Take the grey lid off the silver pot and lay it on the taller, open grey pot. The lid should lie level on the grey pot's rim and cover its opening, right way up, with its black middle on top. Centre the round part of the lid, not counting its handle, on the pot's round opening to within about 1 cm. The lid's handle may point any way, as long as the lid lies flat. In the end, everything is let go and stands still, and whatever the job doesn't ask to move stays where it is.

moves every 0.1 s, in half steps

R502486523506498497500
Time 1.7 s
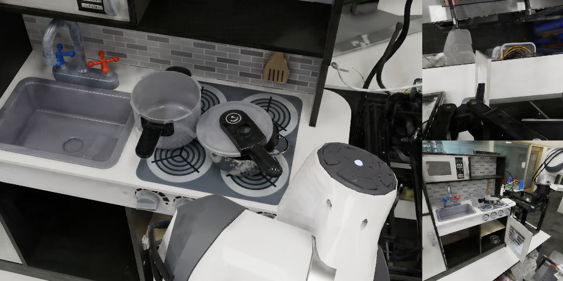C550 R510679313478597491405480523088e492599204

R505474545511498495500
R506460569517496492500
R507450585519494490500
R507450588519494490500
R507452593517494489500
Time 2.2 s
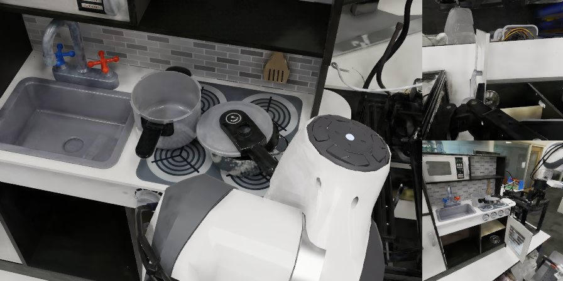C550 R511672324483598501403483519088e492598207

R510454596517494489500
R511454601519494490500
R510466577514494492500
R511466578514494492500
R511466584516492490500
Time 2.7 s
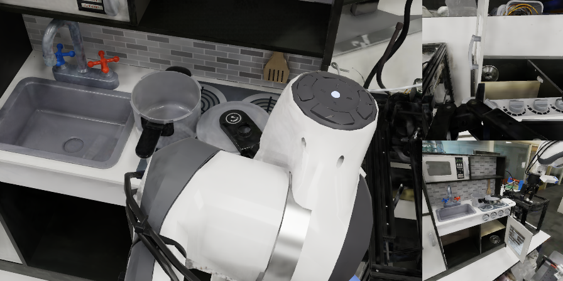C550 R512666339487598512402486516088e493596213

R511462595517492489500
R509470575513494490500
R510472579513494490500
R511472586514492489500
R514468598519492488500
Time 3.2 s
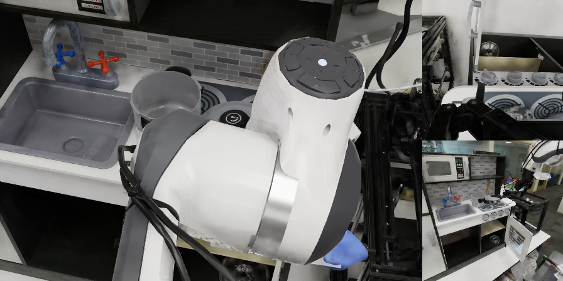C550 R513661353491597522401489512088e494595220

R513474577514494489500
R513476579513494487500
R514476587514492486500
R514474595517492486500
R514478595517492486500
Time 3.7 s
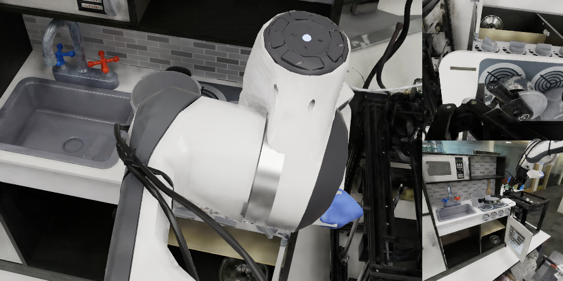C550 R515657367496595532401493509088e494594227

R513482585514494489500
R512486572511494489500
R512486561510494490500
R509488544506494492500
R509488538506496492500
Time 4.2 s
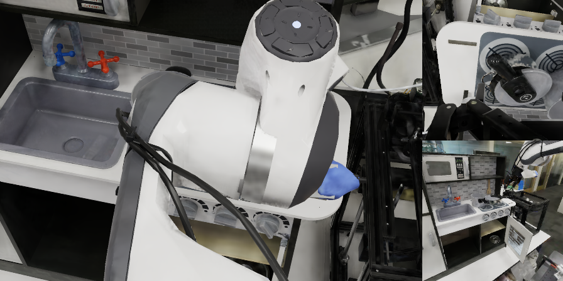C550 R516656377499592538400496507088e494594234

R508488534506496492500
R507490533506496492500
R507490533504496493500
R507492533504496493500
R507492533504496493500
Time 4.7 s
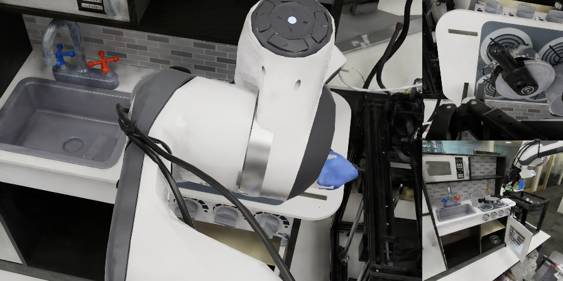C550 R516655381500591541400497506088e495594236

R505492528504496493500
R505492523503496494500
R505492517503496494500
R504492513503496494500
R505492511501496496500
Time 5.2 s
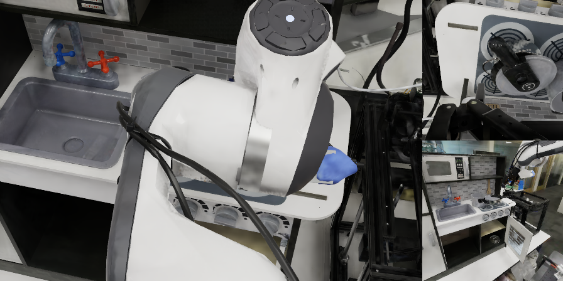C550 R516655383501591542400498505088e495594238

R504492510
R504494510
R503496506
hold
hold
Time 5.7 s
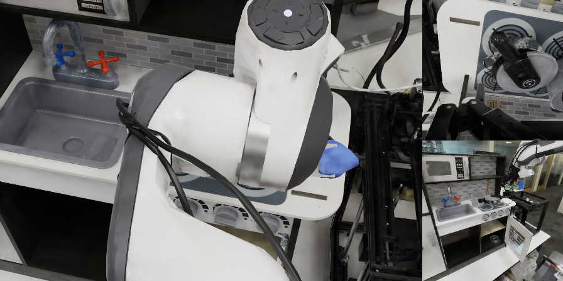C550 R517654385502591542400500504088e495594239

hold
hold
hold
R504516504497486497470
R507530513494470497470
R507544518493458496472
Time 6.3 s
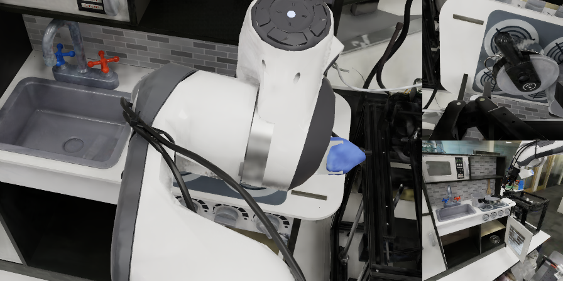C550 R518656385501591541400503495070e495594240

R504550521492454500482
R500552523492450500493
R497550520490450501500
R493550515490448501500
R491548514490448501500
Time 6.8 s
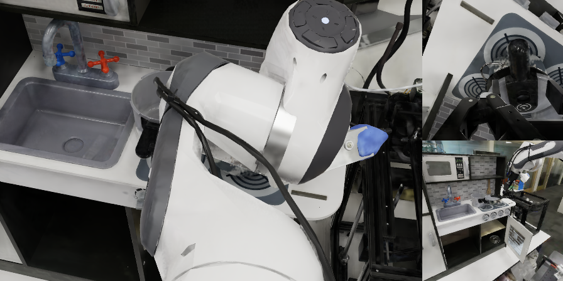C550 R520667388493594535407506464058e496595249

R490546510491462503500
R490540510496474504500
R489534505497484506500
R489528503498490507500
R490516501498494507500
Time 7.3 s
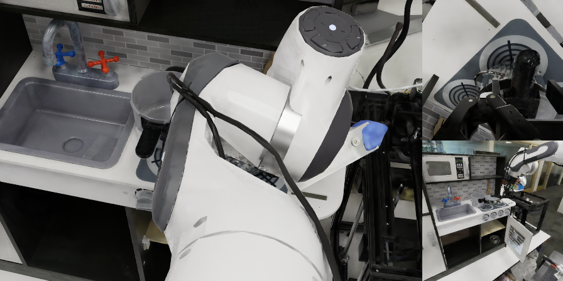C550 R520675390490595530414506450058e497596254

R491512503501498507500
R491512503501500507500
R491514503501500507500
R491518503501500507500
R491518503504502507500
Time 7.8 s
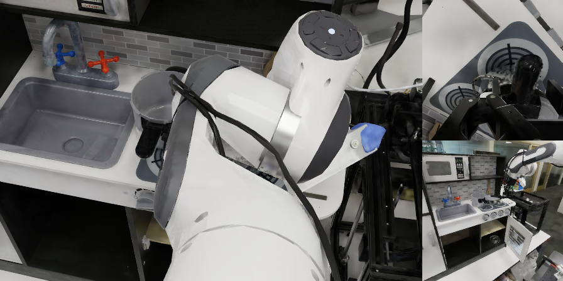C550 R520678390489595528415506448058e497597256

R494512503504502507500
R493508501504502507500
R493504498504502507500
R493502498504502507500
R493502498504502507500
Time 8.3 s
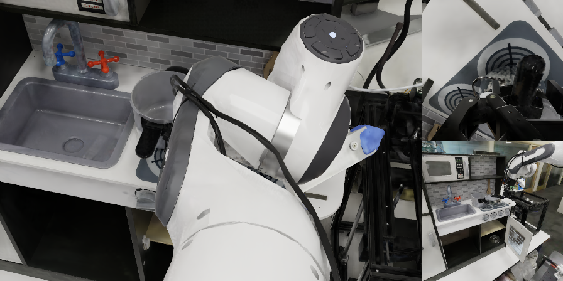C550 R519679391488595529414505449058e497597256

R494502497
R496502496
R496500496
R497498494
R497496494
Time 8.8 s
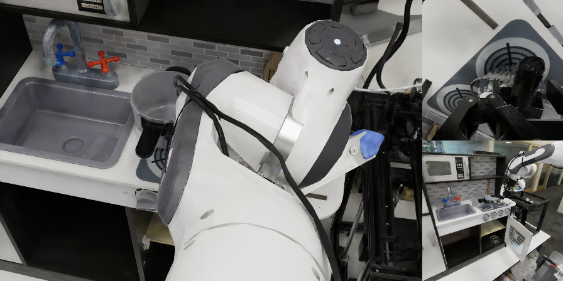C550 R519679391486594530414504449058e497597256

R499494496
R497496497
hold
hold
hold
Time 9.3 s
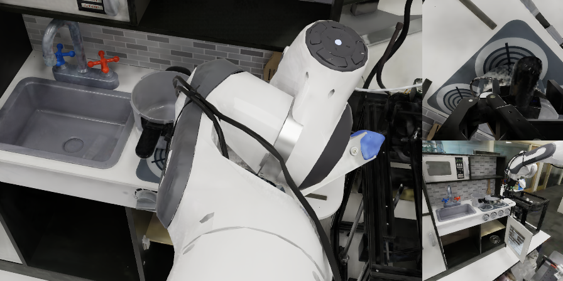C550 R519679390486594530414504449058e497596255

hold
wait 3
R501500501500500500460
R501500501500500500460
R501500501500500500460
R501500501500500500460
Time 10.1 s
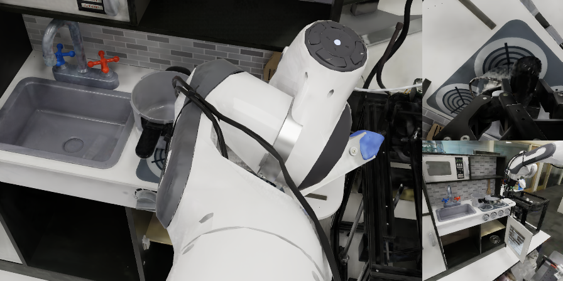C550 R519679390486594530414504449032e497596255

R501500501500500500464
R501500501500500500471
R501500501500500500471
R501500501500500500471
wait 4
R507484499
R511466497
R517436495
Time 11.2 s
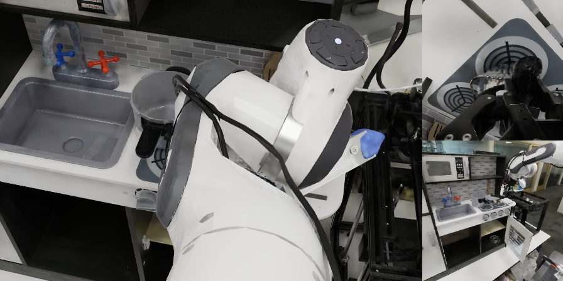C550 R519677390486594531414504449029e497596255

R520410489500498503490
R490412498501496504490
R462424509503496506490
R446446516501496507490
R426472524500496508490
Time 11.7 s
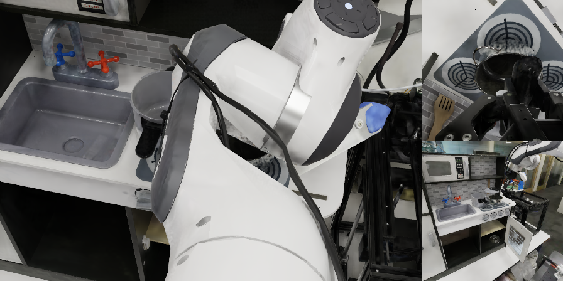C550 R516664392483592534415504447029e497596253

R415486530500498508490
R415496533498500507490
R416506540500500508490
R424512543501502507490
R437514541501504507490
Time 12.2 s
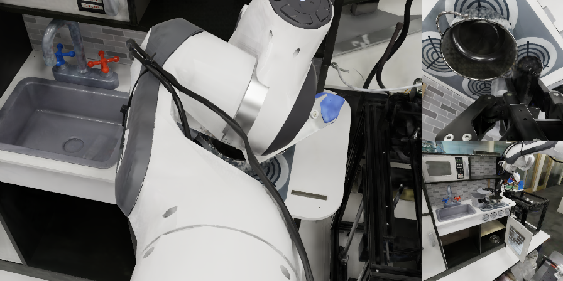C550 R500665396478591534417501444029e495596255

R448518539501504504490
R458518535
R467516529
R473514526500506503490
R480510522500506503490
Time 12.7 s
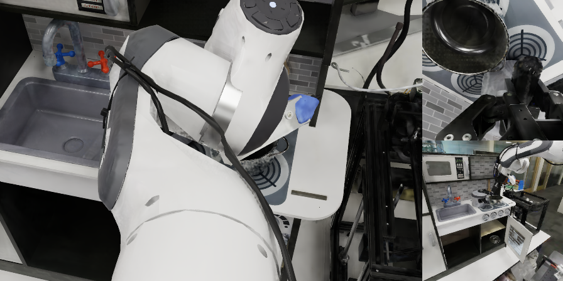C550 R493668400477591535418501443029e494597258

R484510518500506503490
R488510517
R488514514
R488516514
R487518513
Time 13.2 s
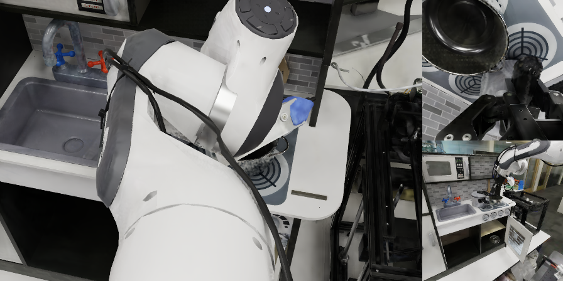C550 R492671401476591535418500443029e493598259

R489514511
R491510508
R491504506
R493502504
R493502504
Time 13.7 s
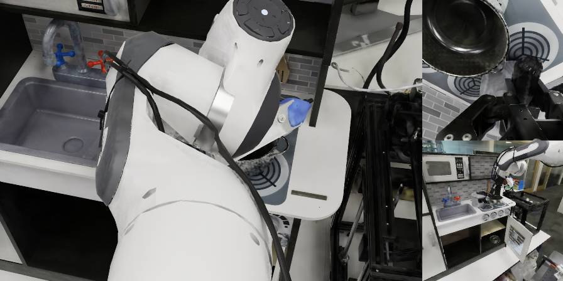C550 R491672402476591535417500444029e493598260

R493502504
R494502503
R496502501
hold
hold
